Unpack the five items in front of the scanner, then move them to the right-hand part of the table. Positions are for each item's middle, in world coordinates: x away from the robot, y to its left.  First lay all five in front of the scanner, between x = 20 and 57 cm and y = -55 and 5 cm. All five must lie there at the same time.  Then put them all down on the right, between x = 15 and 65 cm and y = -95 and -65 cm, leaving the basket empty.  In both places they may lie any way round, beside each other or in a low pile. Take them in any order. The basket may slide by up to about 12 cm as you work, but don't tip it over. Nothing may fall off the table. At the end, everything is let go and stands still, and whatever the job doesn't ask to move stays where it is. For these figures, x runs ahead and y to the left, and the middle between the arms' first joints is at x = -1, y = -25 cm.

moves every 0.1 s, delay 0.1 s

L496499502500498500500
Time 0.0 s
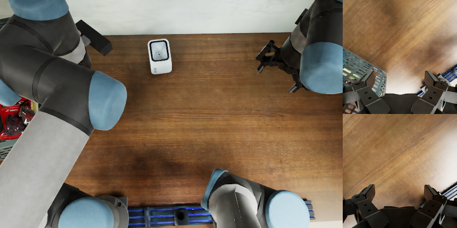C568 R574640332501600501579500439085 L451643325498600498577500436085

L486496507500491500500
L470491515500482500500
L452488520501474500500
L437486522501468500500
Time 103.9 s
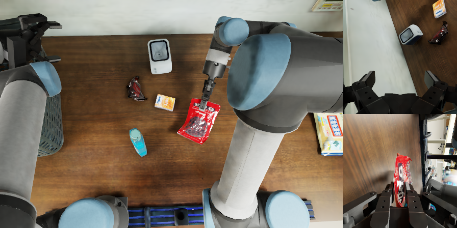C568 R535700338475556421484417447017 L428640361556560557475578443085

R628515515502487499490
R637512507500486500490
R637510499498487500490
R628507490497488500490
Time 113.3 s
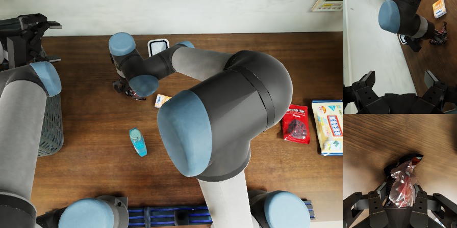C568 R469719364500600500594500533041 L428640361556560557475578443085

R501495500500500500460
R501488500
R500483500
R500482500
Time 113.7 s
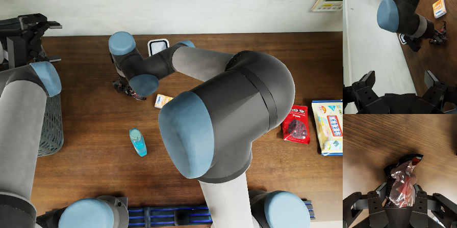C568 R469717364500600500594500533041 L428640361556560557475578443085

R500481501
R499480501
R499482502
R499488502
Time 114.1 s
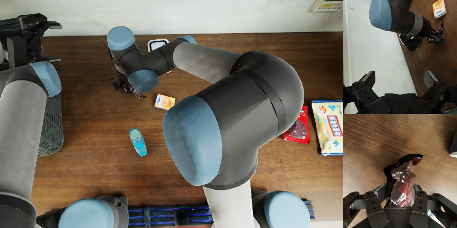C568 R469712364500600499594500533039 L428640361556560557475578443085

R499493502500500500462
R499496502500500500467
R499496502501500500475
R499497501501500500489
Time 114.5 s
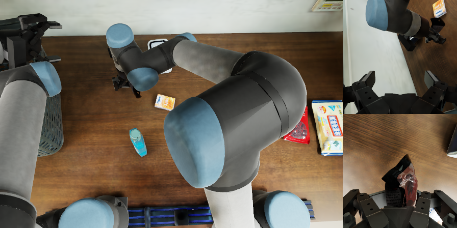C568 R469710364500600499594500533011 L428640361556560557475578443085

R499497501501500500489
R499498500500500500489
hold
hold
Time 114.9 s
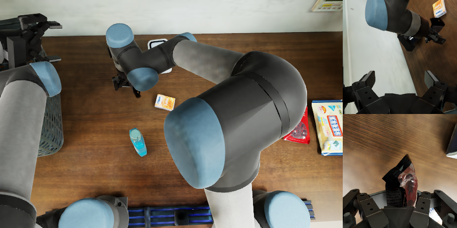C568 R469710364500600499594500533011 L428640361556560557475578443085

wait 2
R510476510501500501490
R533423526502499504490
R557377534503499505490
R544408523503499504490
R533438511502499502490
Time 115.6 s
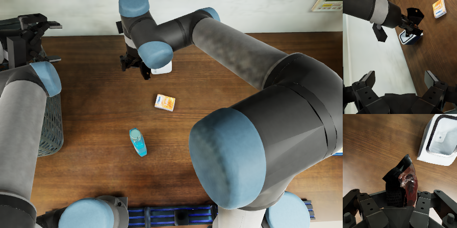C568 R481682372496600502594503534010 L428640361556560557475578443085

R513477504
R510482503
hold
hold
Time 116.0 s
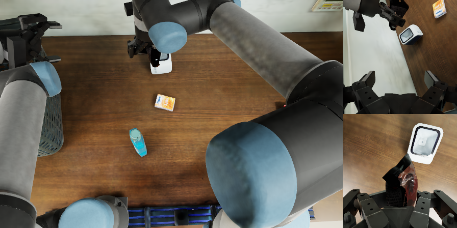C568 R487671374495600503594503535010 L428640361556560557475578443085

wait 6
R506503504500501500490
R521507515500503500490
R543513529500507500490
R567519542500510499490
R590525548499512499490
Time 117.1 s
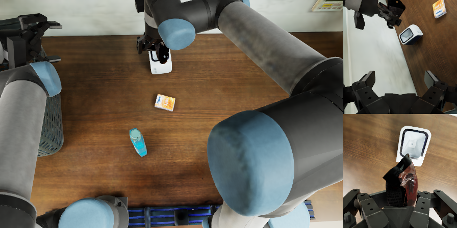C568 R493673379495600503595504532010 L428640361556560557475578443085

R611529550499514499490
R630533546499517499490
R643536538499518498490
R596524521499512499490
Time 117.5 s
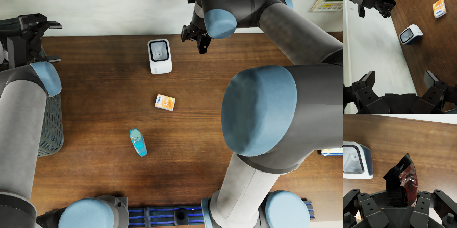C568 R538684399497600504599502512010 L428640361556560557475578443085

R600525512498512499490
R616528503498514499490
R603525501499512499491
R600523491499512499491
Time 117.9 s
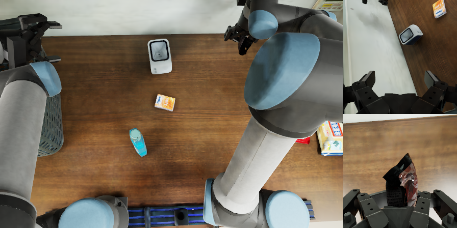C568 R579694404499600502600501494009 L428640361556560557475578443085

R608526481499513500491
R643534468498518500491
R626531459498516500491
R607527456498515499491
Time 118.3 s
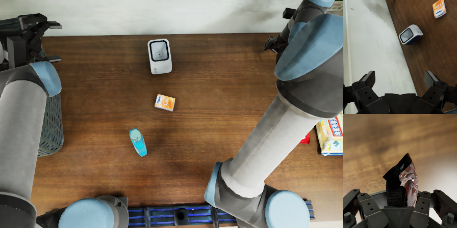C568 R620704397499600501597501477009 L428640361556560557475578443085

R586522458498512500491
R562517465499509500491
R537511477499505500491
R515505489
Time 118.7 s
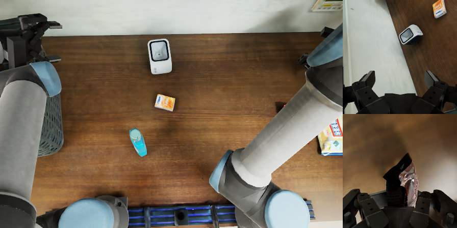C568 R650711383500600500593500463009 L428640361556560557475578443085

R503502497
hold
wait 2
R500507499
R500512499
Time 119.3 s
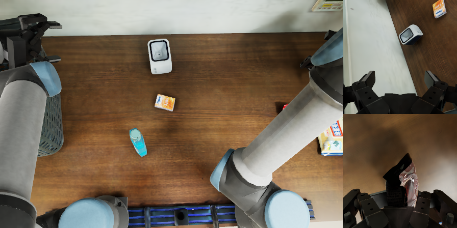C568 R652712381500600499592500462009 L428640361556560557475578443085

R500516499
R500513499
R500508499500500500540
R500503499500500500540
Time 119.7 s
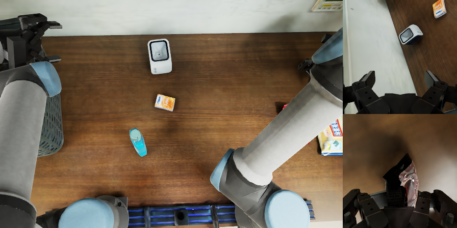C568 R652717381500600499592500462009 L428640361556560557475578443085

R500500500500500500540
R500500500500500500540
R500500500500500500540
R500500500500500500540
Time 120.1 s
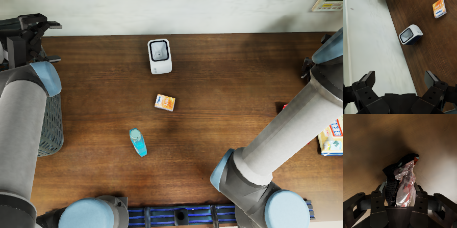C568 R652717381500600499592500462049 L428640361556560557475578443085

R500494500500500500530
R500488500500500500519
R501483500500500500507
R501481501
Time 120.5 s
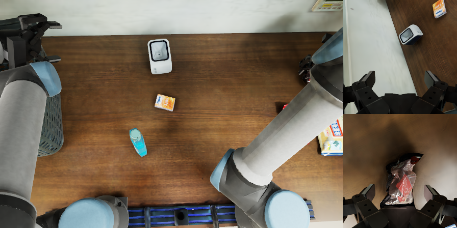C568 R652715381500600499592500462084 L428640361556560557475578443085

R501480501
R501480501
R501480501
R501484501
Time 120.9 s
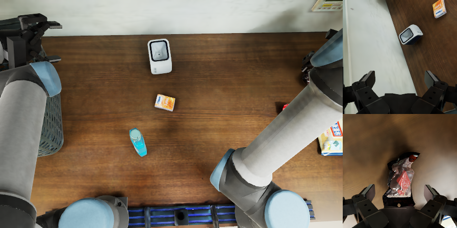C568 R652709381500600499592500462085 L428640361556560557475578443085

R501490501
R501495501
R501496502
R501496502
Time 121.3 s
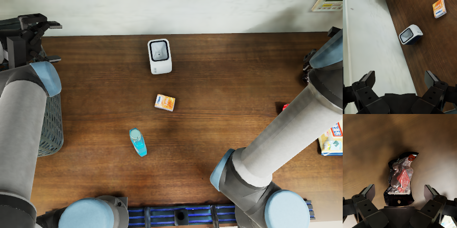C568 R652707381500600499592500462085 L428640361556560557475578443085

R501497501
hold
hold
hold
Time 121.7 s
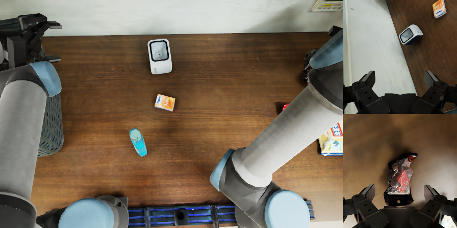C568 R652706381500600499593500462085 L428640361556560557475578443085

hold
R494500503500498500500
R477501509500493500500
R452502518500485500500
R425504524500478500500
R401505525500471500500
R381506521500465500500
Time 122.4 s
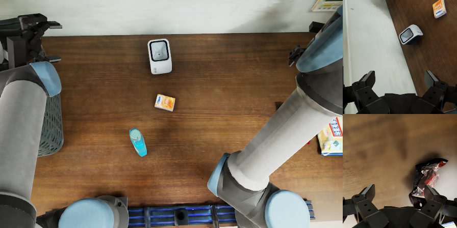C568 R634706387500600499598500481085 L428640361556560557475578443085

R366506514500460500500
R356506503500457500500
R351506489500456500500
R351507474500454501500
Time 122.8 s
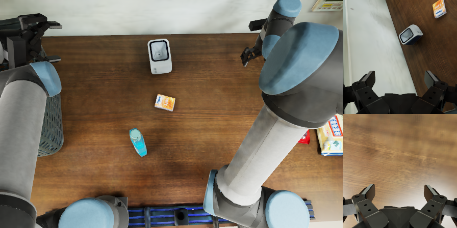C568 R585708392500600500595500530085 L428640361556560557475578443085

R357507460500454501500
R366507448500455500500
R379506440500458500500
R395506437500462500500
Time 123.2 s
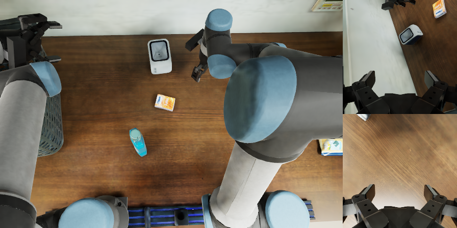C568 R535710377500600500564500577085 L428640361556560557475578443085

R413505438500466500500
R432505444500472500500
R452504455500479500500
R472503471500487500500
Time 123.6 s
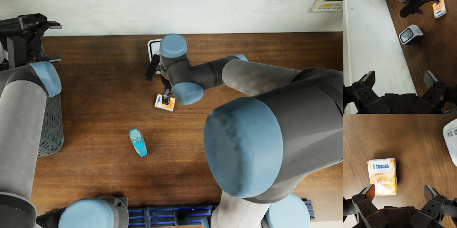C568 R505712356500600500528500596085 L428640361556560557475578443085

R488501486500494500500
R497501495
R499501498
R499501498
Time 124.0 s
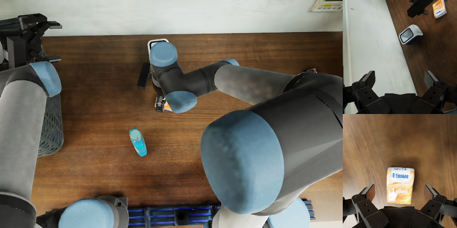C568 R500712351500600500520500598085 L428640361556560557475578443085

R499501498
R499502498
R500501498
R500501499
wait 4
R501506500
R502512500
R504517499
R504516499
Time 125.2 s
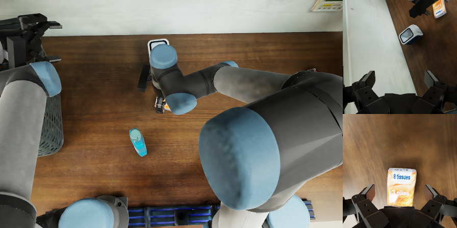C568 R500715351500600500520500598085 L428640361556560557475578443085

R505515500
R504513501
R504508501499501500460
R502503500499501500460
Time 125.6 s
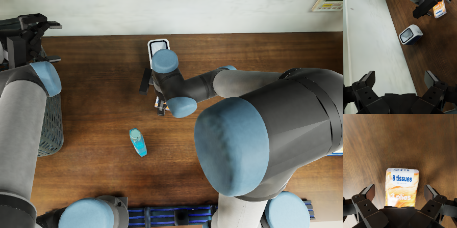C568 R501720350500600500520500598084 L428640361556560557475578443085

R502500500500500500460
R501500501500500500460
R501500501500500500460
R501500501500501500460
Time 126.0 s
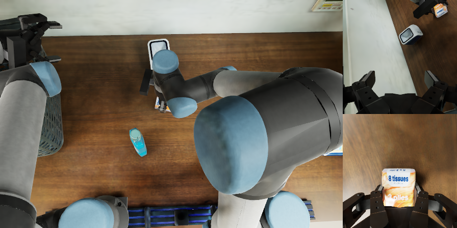C568 R501720350500600499520501598045 L428640361556560557475578443085

R501500501501500500460
R501500501500500500460
R501493500
R501487500
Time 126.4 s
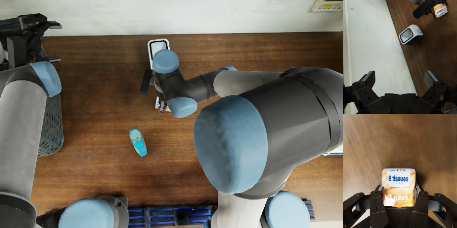C568 R501720350500600499520501598045 L428640361556560557475578443085

R500483500
R500483501
R499482502
R499481502
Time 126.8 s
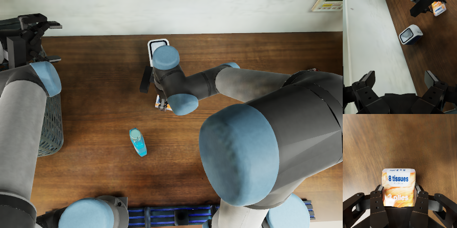C568 R501715350500600499520501598045 L428640361556560557475578443085

R499484502
R499490501
R499496502
R499498502
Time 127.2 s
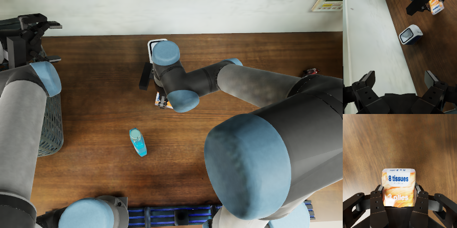C568 R501711350500600499520501598045 L428640361556560557475578443085

R499498502
R499498501
R499498501
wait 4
R504500505501503500490
R516500519500510500490
R535501538500521500490
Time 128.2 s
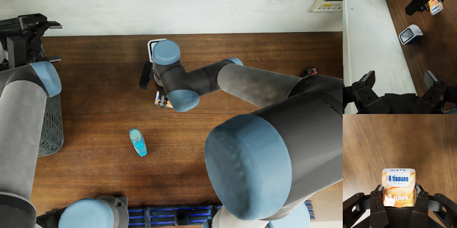C568 R502710352500600500522500597045 L428640361556560557475578443085

R557502556500532500490
R577504566500541500490
R597504572499548500490
R615505570499553500490
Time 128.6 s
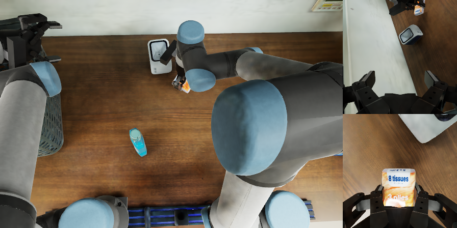C568 R523710372500600500559500580045 L428640361556560557475578443085

R630506564499556500490
R640507552500556500490
R644508538499555501490
R639508523499551501490
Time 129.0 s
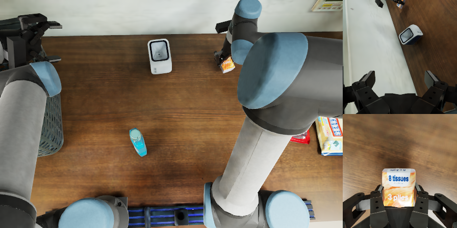C568 R570711395500600500597500524045 L428640361556560557475578443085

R628508511499546501490
R609507502499539500490
R584506496499530500490
R553505494499519500490
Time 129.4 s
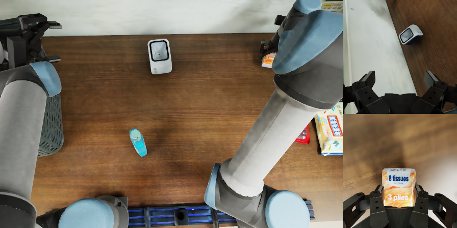C568 R614713399499600500595501469045 L428640361556560557475578443085

R524504496500509500490
R507504498
R501504499
R500504498
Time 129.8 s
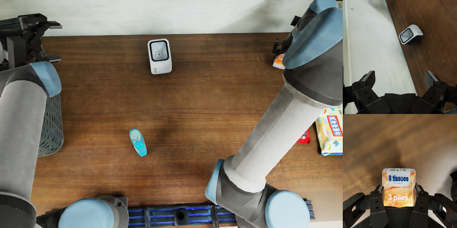C568 R624713399500600501590501457045 L428640361556560557475578443085

R500503498
R500502498
R500502499
hold
hold
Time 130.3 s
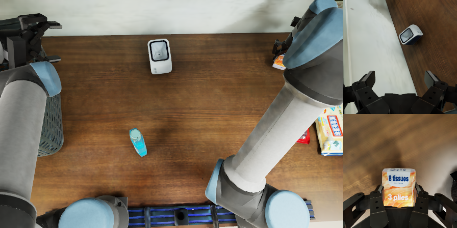C568 R624714398500600500590501457045 L428640361556560557475578443085

hold
hold
R500505500
R501509500
R501512499
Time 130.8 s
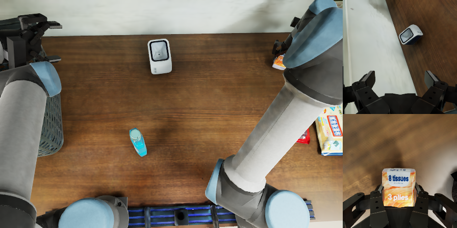C568 R624715398500600500590501457045 L428640361556560557475578443085

R500511499
R500510499
R500506500500499501540
R500503500500499501540
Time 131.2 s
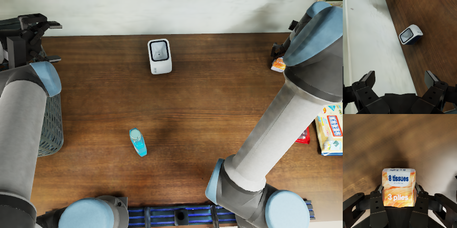C568 R624718398500600500590501457045 L428640361556560557475578443085

R499500500500500500540
R500500500500500500533
R500500500500500500521
R500499501500499500510
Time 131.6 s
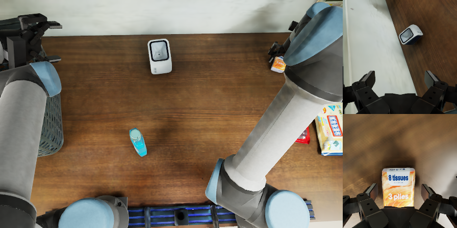C568 R624719398499600500590501457080 L428640361556560557475578443085

R500493501
R500487501
R499483500
R500482501
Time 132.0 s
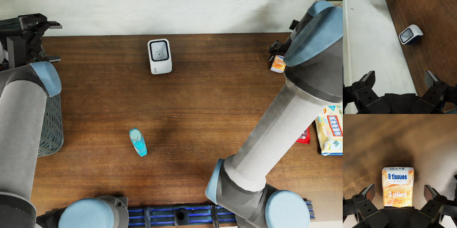C568 R624717398499600500590501457085 L428640361556560557475578443085

R500482501
R500487502
R500493501
R500497501
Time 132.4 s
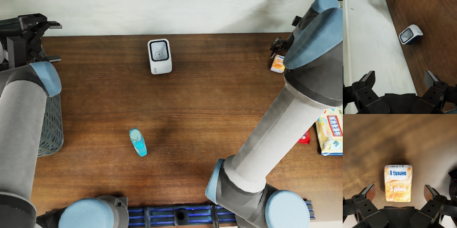C568 R624712398499600500590501457085 L428640361556560557475578443085

R500497501
R500497501
R500497501
R500498501
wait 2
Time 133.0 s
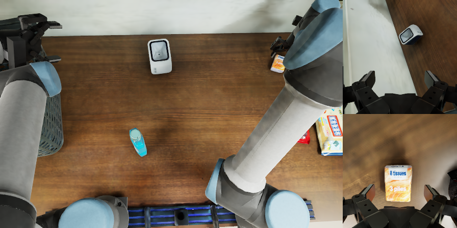C568 R624712398499600500591501458085 L428640361556560557475578443085

hold
R489496501500498500500
R461487502500493500500
R420474499500486500500
R381464491499479500500
R354457475499474501500
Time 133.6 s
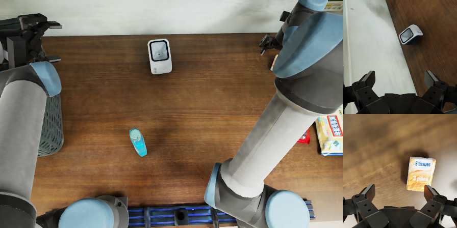C568 R606705398499600500595501468085 L428640361556560557475578443085

R400471478499482501500
R396470463500480501500
R383468445500476500500
R397472450500479500500
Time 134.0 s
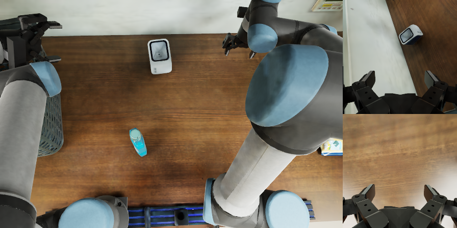C568 R564693388499600499600501494085 L428640361556560557475578443085

R407474439499479500500
R409475424499477501500
R421478432499479500500
R439483433500482500500
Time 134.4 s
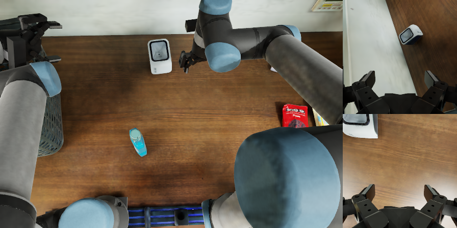C568 R527682363498600499597502524085 L428640361556560557475578443085

R448486432500483500500
R443484420500480501500
R468491449499488500500
R487497476499495500500
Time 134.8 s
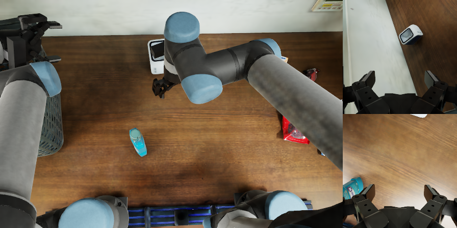C568 R508676340498600499589502545085 L428640361556560557475578443085

R497501493
R500502499
R500502499
R500502499
R500502499
hold
R491502493500497500500
R468503475500489500500
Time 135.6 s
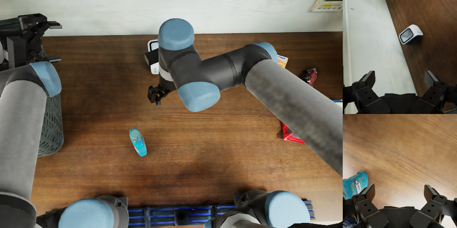C568 R505676336499600498588502547085 L428640361556560557475578443085

R442504450501480499500
R429505430502475499500
R435504428502476499500
R456503445501482500500
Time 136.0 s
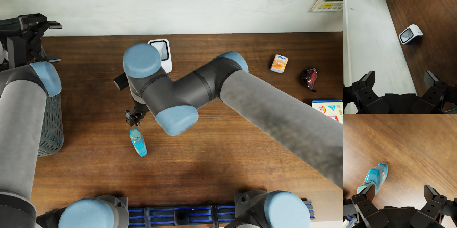C568 R486677317500600499575501567085 L428640361556560557475578443085

R480501473500491500500
R495500494
hold
hold
